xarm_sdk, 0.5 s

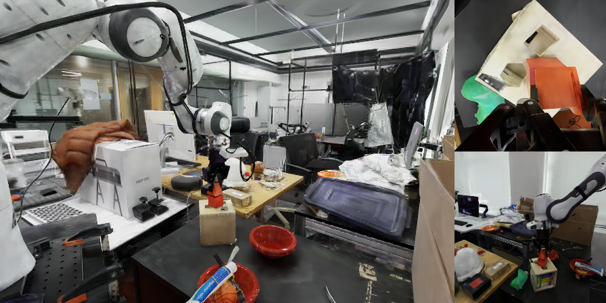R 621 172 220, -11 -2 -99, -97 -23 11, 46. Camera 173 -567 551, 56 81 -20, 82 -57 -1
arm.set_servo_cartesian([620.8, 172.3, 219.5, 173.9, 0.5, -76.7])
arm.set_gripper_position(444)

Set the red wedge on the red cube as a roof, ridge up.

arm.set_servo_cartesian([624.4, 174.4, 213.8, 175.3, -0.2, -76.2])
arm.set_gripper_position(54)
